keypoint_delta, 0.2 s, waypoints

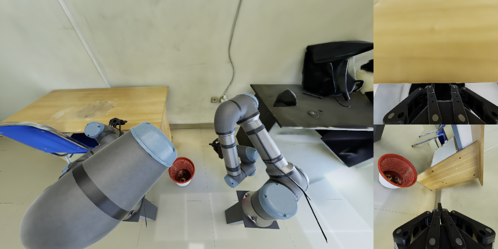R 171 745 505, -64 50 58, -12 -81 57, 0. L -445 634 493, -5 86 50, 100 4 3, 36. Camera 548, -2 72 70, 100 3 0

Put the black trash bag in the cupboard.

R500500500499496503500504497 L545484508486529441468515440
